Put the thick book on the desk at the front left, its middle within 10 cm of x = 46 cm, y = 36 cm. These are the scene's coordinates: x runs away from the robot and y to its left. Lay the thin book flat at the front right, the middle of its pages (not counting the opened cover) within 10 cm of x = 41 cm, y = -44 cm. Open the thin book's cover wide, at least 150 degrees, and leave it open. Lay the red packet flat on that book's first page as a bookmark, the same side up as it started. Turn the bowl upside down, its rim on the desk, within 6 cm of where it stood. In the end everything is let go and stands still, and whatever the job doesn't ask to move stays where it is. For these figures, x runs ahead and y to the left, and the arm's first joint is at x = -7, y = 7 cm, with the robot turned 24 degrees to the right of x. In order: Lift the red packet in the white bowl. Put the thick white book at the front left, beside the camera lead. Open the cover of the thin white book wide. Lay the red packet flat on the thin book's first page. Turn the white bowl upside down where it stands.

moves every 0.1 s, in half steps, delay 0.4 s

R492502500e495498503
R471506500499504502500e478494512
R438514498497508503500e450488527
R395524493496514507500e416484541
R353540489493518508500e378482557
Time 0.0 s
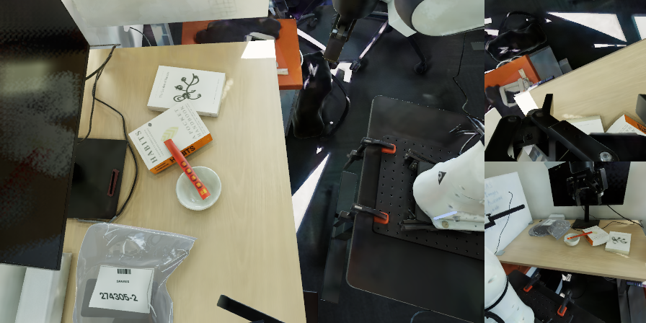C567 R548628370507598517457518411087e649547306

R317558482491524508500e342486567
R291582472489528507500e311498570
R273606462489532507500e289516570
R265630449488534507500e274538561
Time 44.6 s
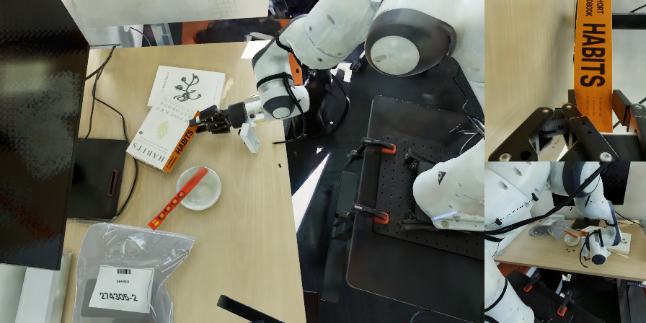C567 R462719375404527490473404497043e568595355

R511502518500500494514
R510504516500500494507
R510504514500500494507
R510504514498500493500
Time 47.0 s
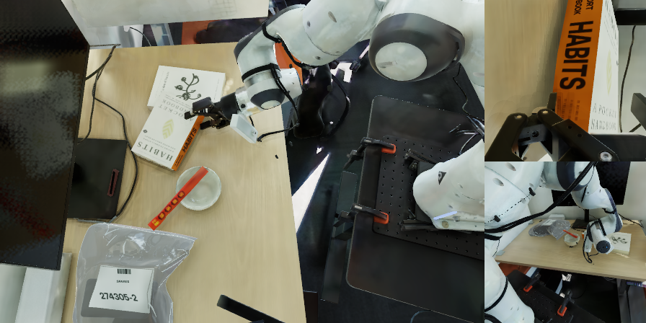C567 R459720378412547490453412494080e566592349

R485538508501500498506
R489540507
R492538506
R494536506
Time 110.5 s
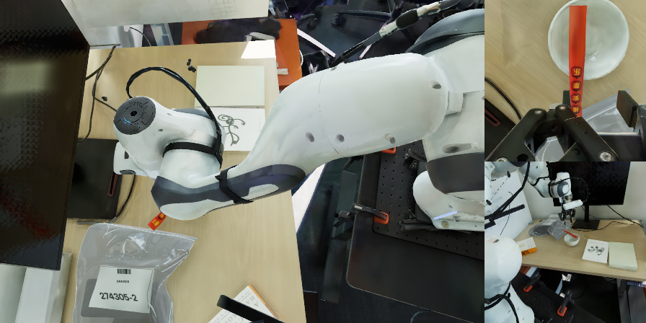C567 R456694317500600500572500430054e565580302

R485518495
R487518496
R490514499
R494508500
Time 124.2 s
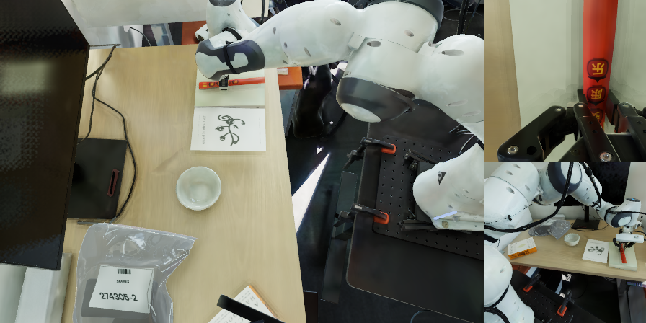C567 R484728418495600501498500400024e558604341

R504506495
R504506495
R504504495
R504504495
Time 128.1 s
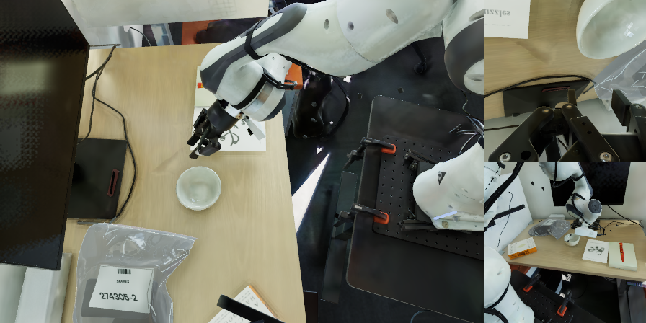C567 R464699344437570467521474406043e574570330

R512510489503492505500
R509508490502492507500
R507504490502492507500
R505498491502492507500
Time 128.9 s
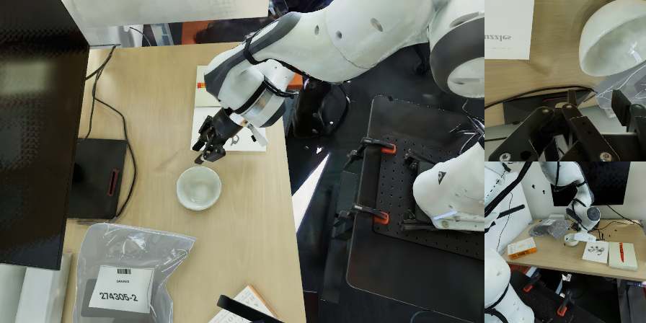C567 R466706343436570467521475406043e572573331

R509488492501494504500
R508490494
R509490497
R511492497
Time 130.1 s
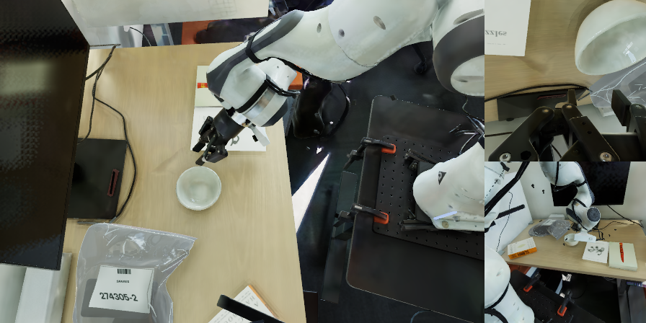C567 R467704342436568465525476406043e572572331

R498504499
R498504499
R498504499
R498504499
R498504499
R498504499
R498504499
R498504499
R487528494
R479550487
R476552489
R471558491502500501494
R470556495504500501494
R471550498504500501495
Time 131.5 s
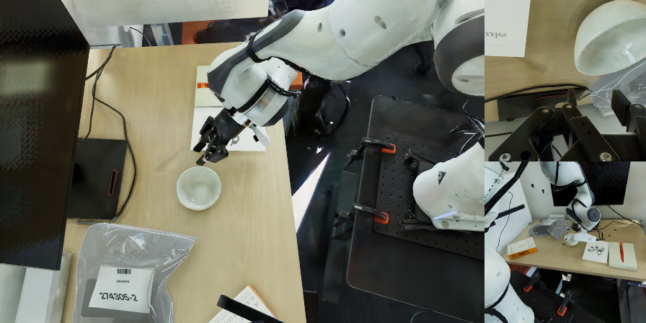C567 R467707341436568465524475406043e571574331

R473542500
R479536502
R482530505
R484526505
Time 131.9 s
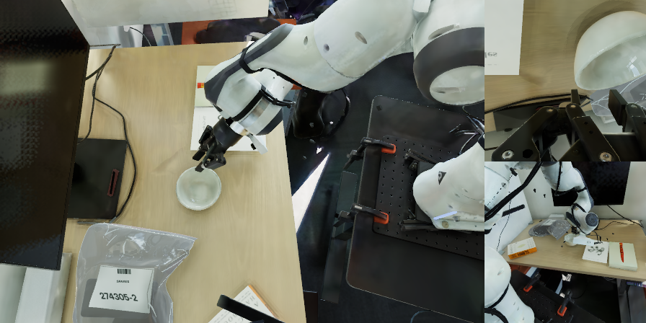C567 R465714339436568465524474406037e568578331

R486524506
R486524504
R488524505
R488522505
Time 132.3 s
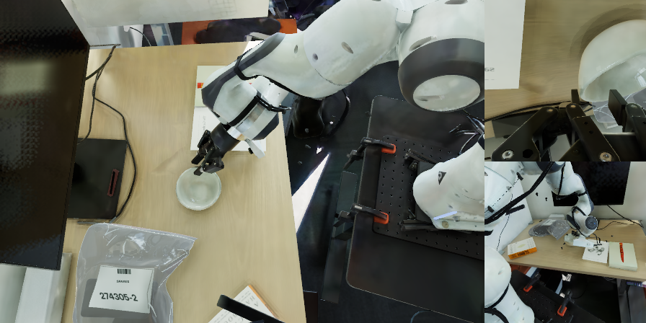C567 R464719339436569465524474406037e565582332

R488516505
R488510505
R489506503
R489504503
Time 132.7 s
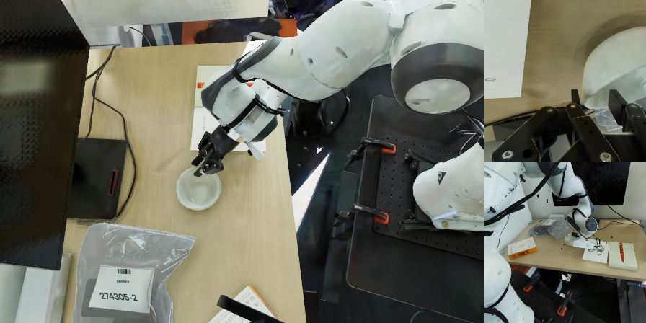C567 R464721339436569465524475406037e564584332

R491504503502500501463
R495504503502500501463
R498504501502500501466
R500502500502500501476
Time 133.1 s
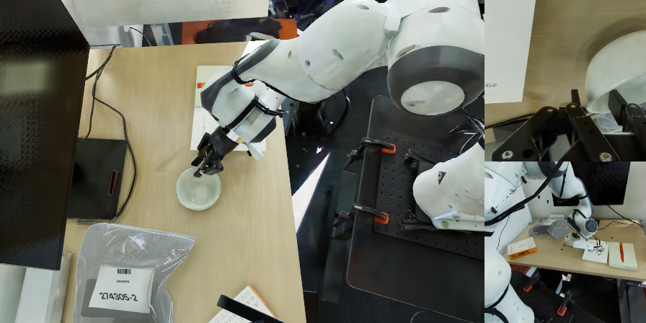C567 R463722339436568465524475406037e563585332

R502502501501500498486
R502500499501500498492
R502500499501500498492
R502500499501500498492
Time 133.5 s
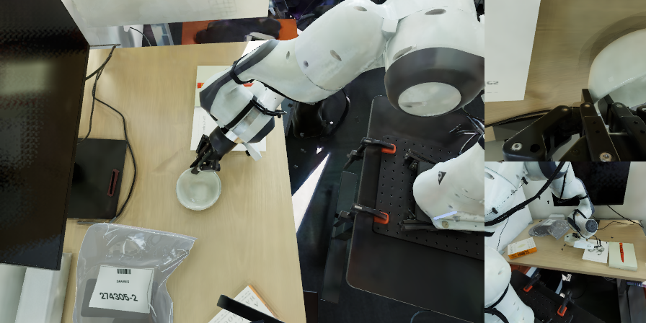C567 R462722340436568465525476406008e563585332

hold
hold
hold
hold
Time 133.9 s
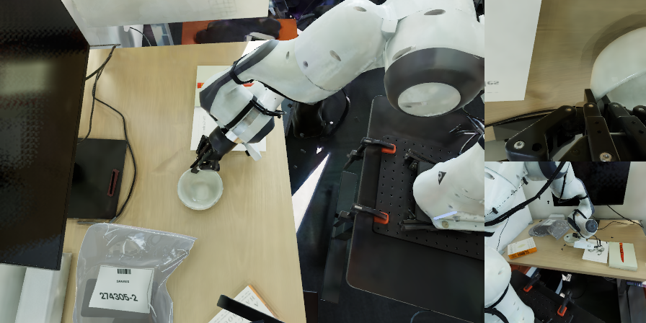C567 R462722340436568466525476406008e563585332

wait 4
R503480497
R504460495498502499492
R505454491484512497492
R504450487473522494492
R508450481462530493492
R510450480456534493492
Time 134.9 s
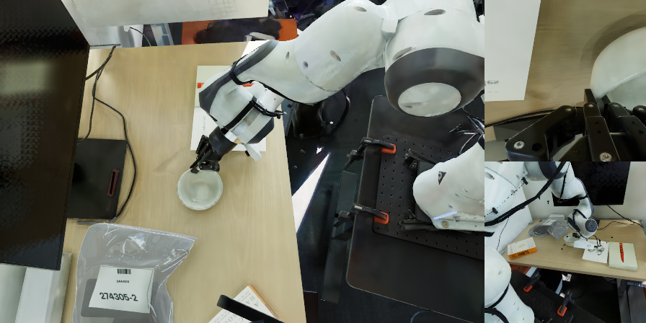C567 R462722340436569466524476406008e563585332

R511452478454538494492
R511452478452540494492
R509452476451538496492
R508450475449538497492
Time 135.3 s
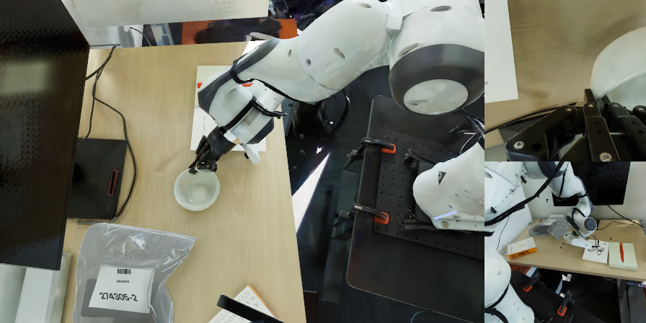C567 R462720338435568466512465407008e564584332

R506452475449536497492
R507452477447536496492
R507454477447536496492
R505456476447536496492
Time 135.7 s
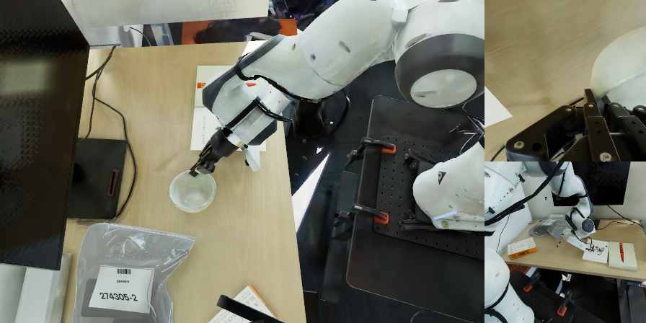C567 R463718335432565466493447415008e565582334

R505456476446534498492
R505458476446534498492
R504458478446534498492
R504458480447534496492
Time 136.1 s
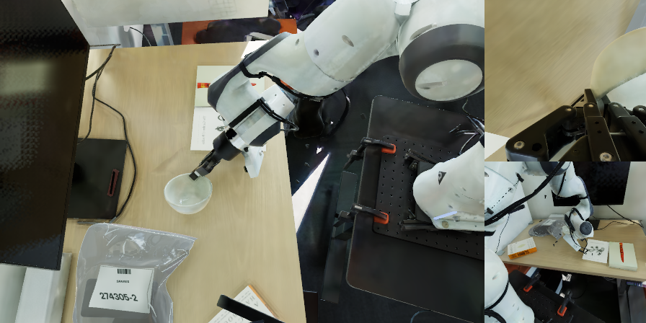C567 R463717332429560464476431431008e566581335

R504460480445532496492
R502460480444532498492
R502462480442532497492
R503466482442532497492
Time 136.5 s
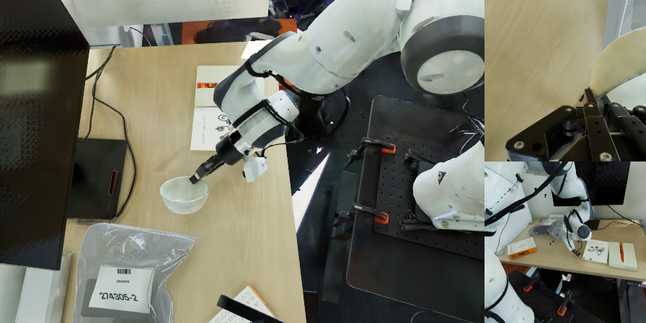C567 R464716328425555463462419456008e567581338

R501468482442530497492
R501470484444530498492
R499474483443530495492
R499474483443530495492
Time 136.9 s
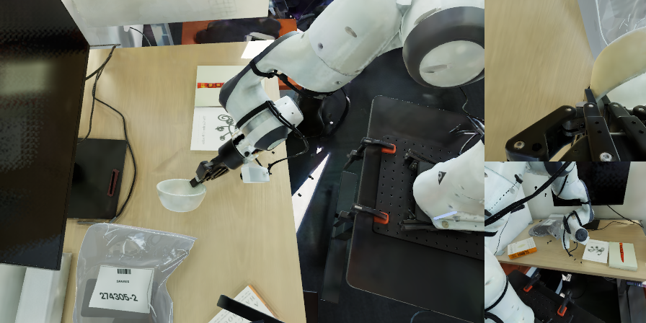C567 R465715325422550462453413482008e568581340

R499474483442528497492
R496474484442528497492
R498476485440528497492
R498476487440528497492
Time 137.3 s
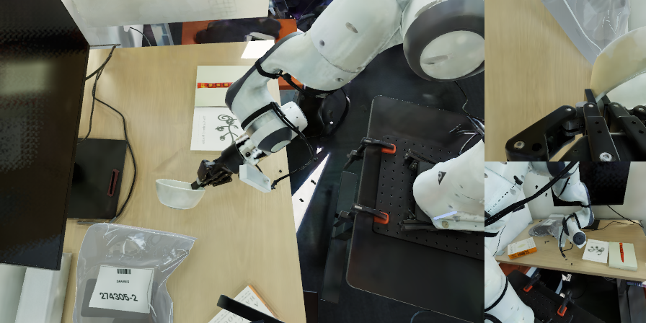C567 R465714321420545461448415510008e569582342

R498476487440526497492
R498476487440526497492
R498476487440526497492
R498476487440524497492
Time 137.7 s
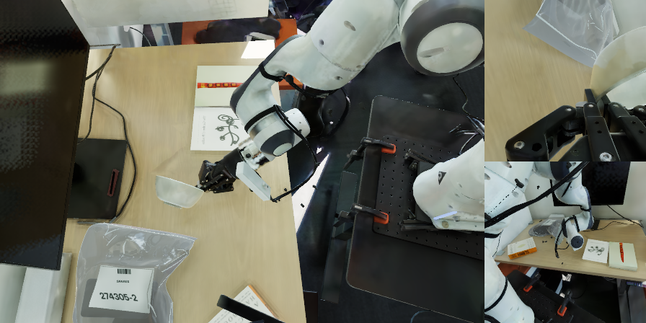C567 R465714318418540460446422533008e569583345

R498478487439524496492
R497478489439522496492
R497478489439522496492
R497480489439522496492
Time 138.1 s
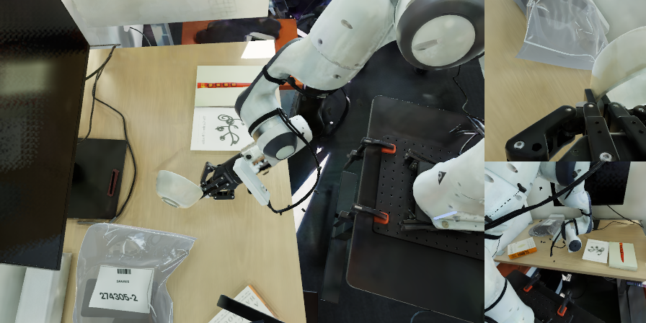C567 R466714315415534459447439559008e570586349

R498482487439522496492
R500482487439522496492
R499484489439520496492
R498486491439520496492
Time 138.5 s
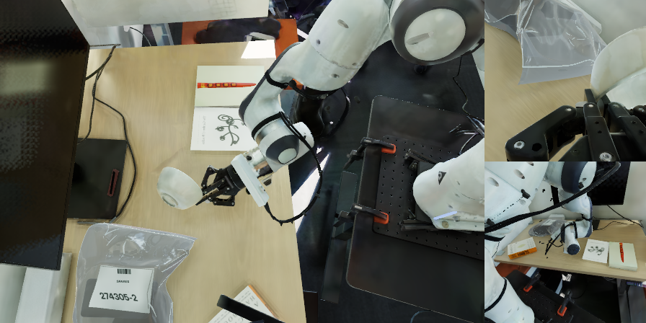C567 R466715312414529459450457575008e570590352

R498488491439518496492
R497490491437516495492
R497492489437516495492
R495492488437514495492
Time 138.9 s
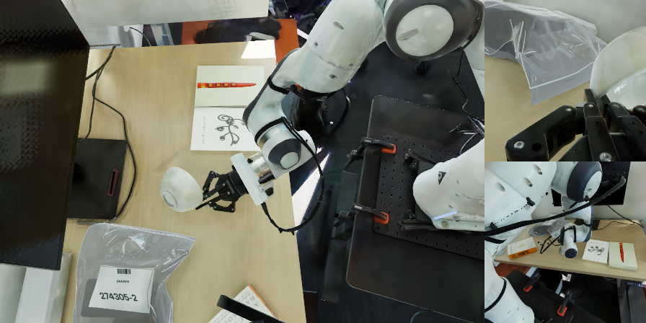C567 R467716308412523459455485588008e570595357

R495494490440512498492
R492494491442512499492
R490492497456510501492
R491492502470506503492
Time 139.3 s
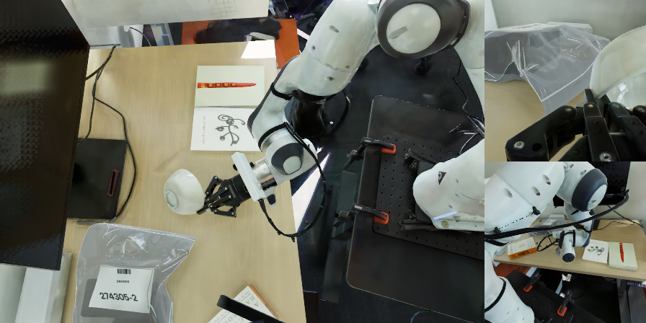C567 R467718305410518460462513591008e570601361

R490492505481504507492
R491492508487502509492
R493498508489502507492
R494502506489502507492
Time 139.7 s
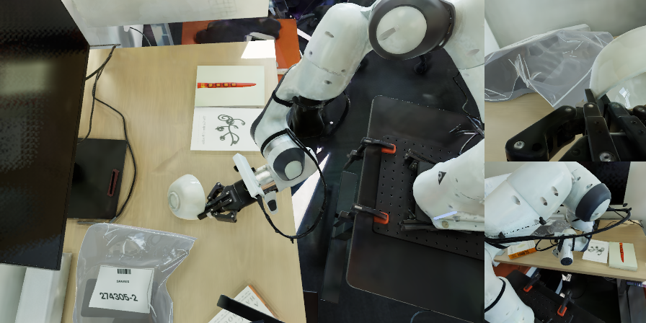C567 R468720304409515461466529589008e570605363

R496500507490502505492
R498500508490502505492
R500500508491502503492
R500500508491502503492
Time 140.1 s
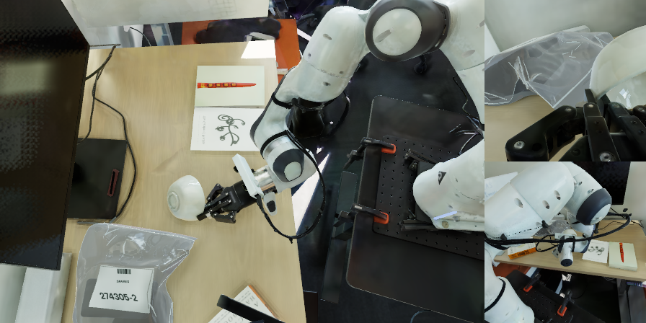C567 R467720304409512460465530589008e570607364

R500500508491502503492
R500500508491502503492
R500500508493502502492
R500502506
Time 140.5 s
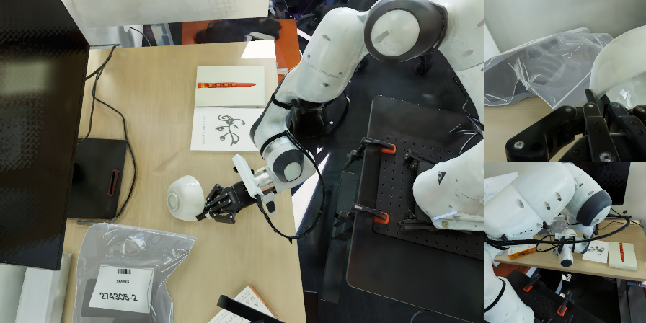C567 R467720303409512460465530589008e570608364

R500502506
R500502506
R501502504
R499502504
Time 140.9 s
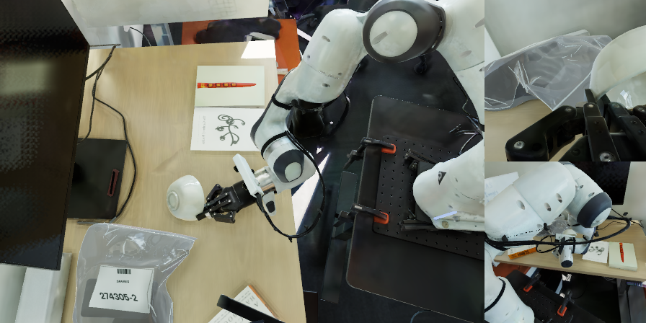C567 R466720304408509461466533588008e570609364

R499502504
R501502504502500501514
R501504504502500501513
R503506503502500499531
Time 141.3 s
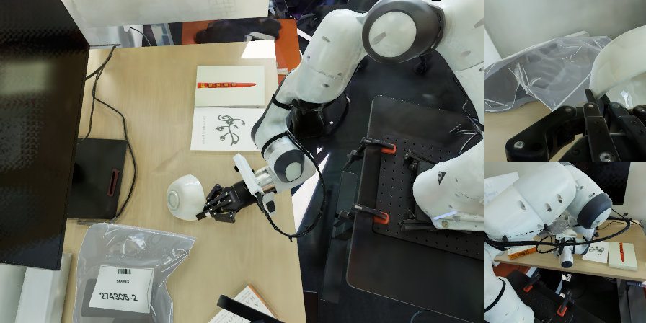C567 R466720304408509461466534588008e570610364

R504504495501500496522
R504500487501498496536
R505500485502498494530
R512508487506498487520
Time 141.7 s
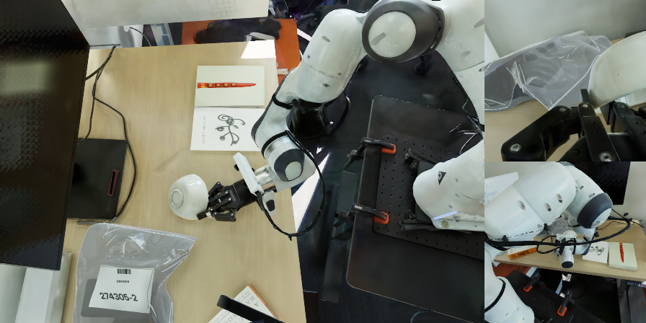C567 R467722306408510462466533588024e570610365

R518516489508498481511
R524518491509500478500
R526516491511498476500
R528512490514498475500
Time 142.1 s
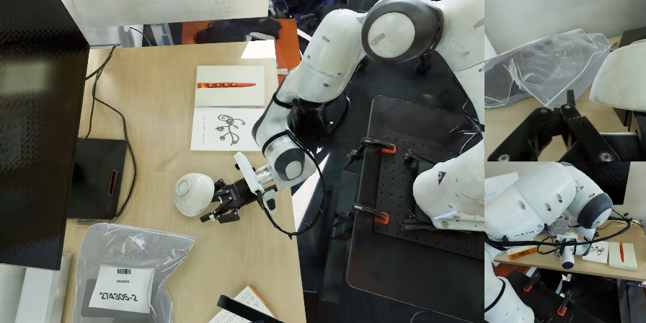C567 R467723306408511461467533588055e570610365

R532510491514496475500
R538504493513496477500
R542500494515496479500
R551494499510498486500
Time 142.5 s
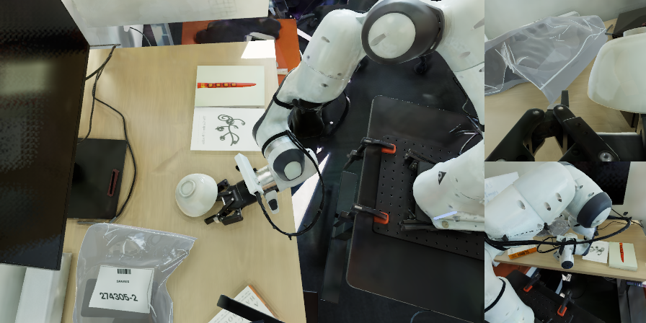C567 R470729307410523463471534590057e570608364

R560492503509498490500
R567490508508496494500
R570490511506498495500
R573490514506498495500
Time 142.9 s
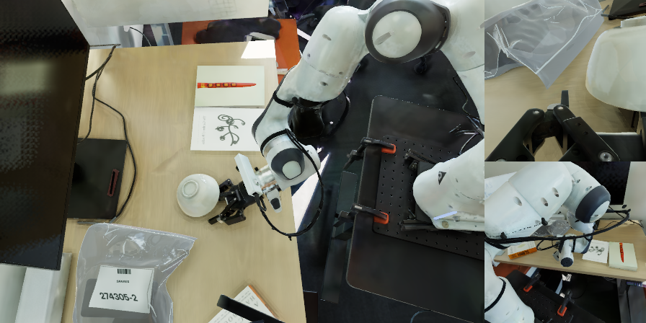C567 R473731308412531463474533591057e570605362

R575488514505498497500
R576464513508496494507
R574440512509496492507
R570398509512494487517
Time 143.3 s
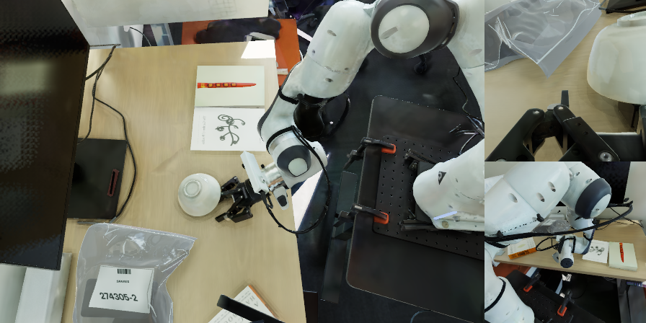C567 R479731310413533464475533591057e572602363

R563362505514494481512
R560336502516494476521
R554368495513496479512
R560368495513496477511
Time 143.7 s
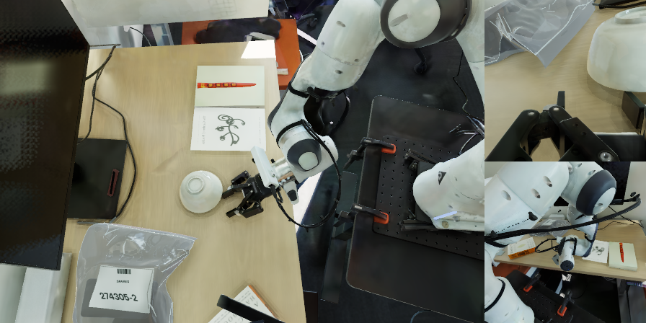C567 R486728314414536465476533591066e576594363

R557414492510496482500
R548446492508498488500
R542474494507498492500
R536492492504500495500
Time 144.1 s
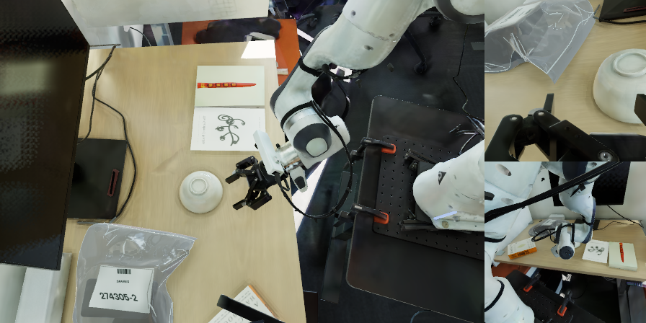C567 R489707315418546465478530593088e585575356

R530498490
R526498489
R519494491
R512492495
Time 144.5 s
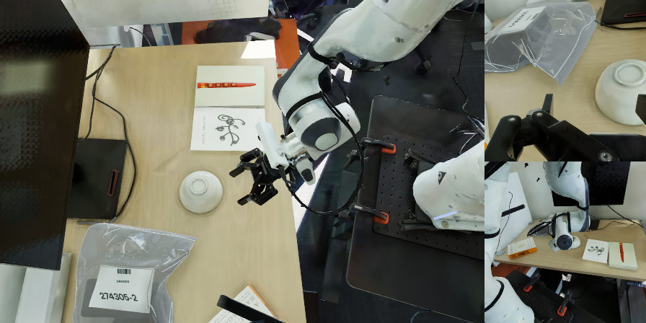C567 R492703316419548466478529593088e589567351

R505492497
R500496500
hold
hold
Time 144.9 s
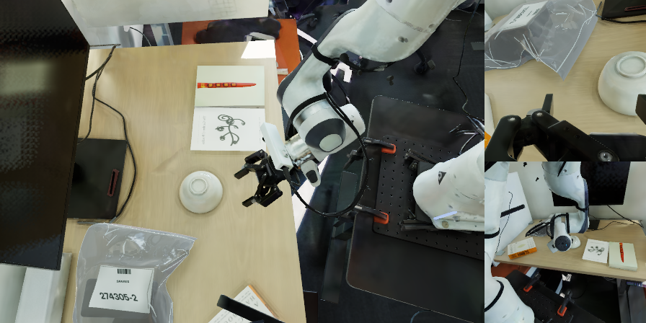C567 R495703315420550466479530593088e590566350

hold
R498504499
R498504499
R498504499
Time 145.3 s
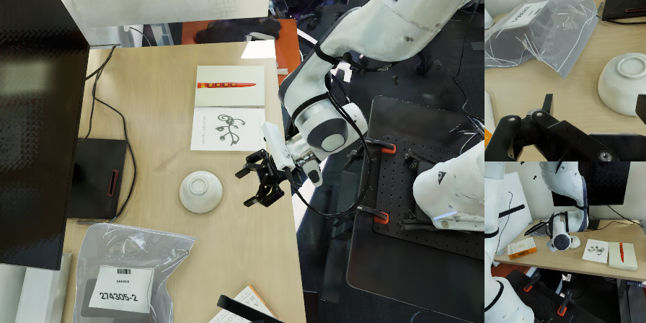C567 R495702315420550466478528593088e591565349

R498504499
R498504499
R498504499
R498504499
R498504499
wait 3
R497500503
R497500503
R497500503
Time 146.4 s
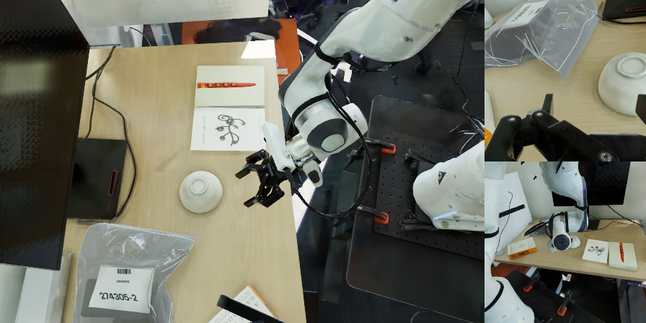C567 R495702314420550466478529593088e591565350

hold
hold
hold
hold
hold
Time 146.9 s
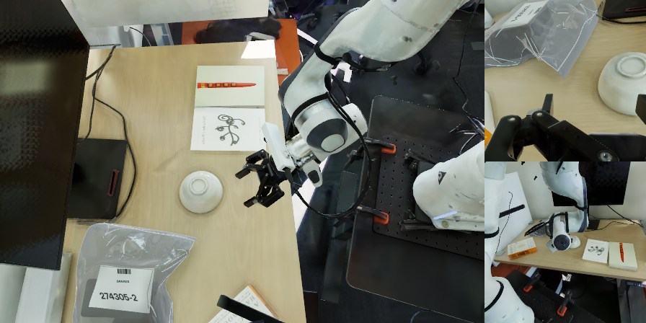C567 R495702315420550466478528593088e590566350

hold
hold
hold
hold
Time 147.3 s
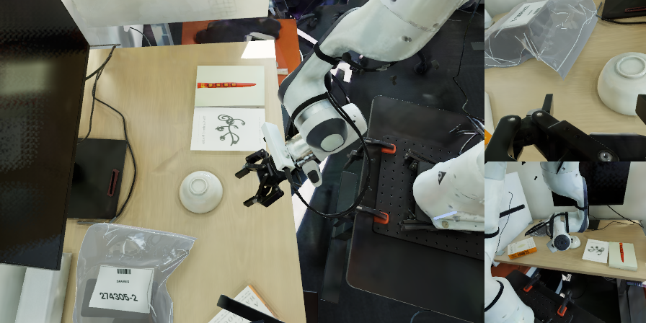C567 R495702315420550466478528593088e590566350

hold
hold
hold
hold
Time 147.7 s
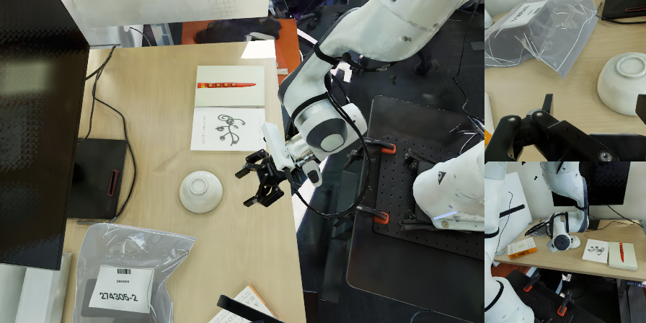C567 R495702315420550466478528593088e590566350

hold
hold
hold
hold
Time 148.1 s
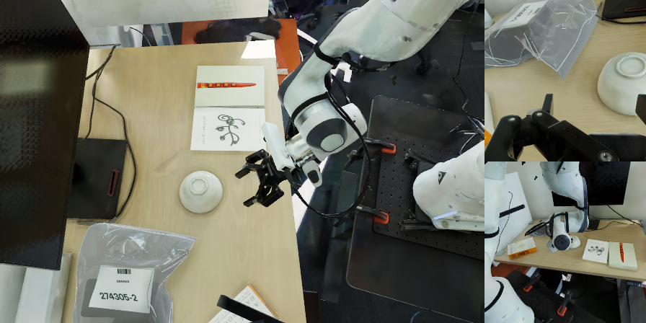C567 R495702315420550466478528593088e590566350

done
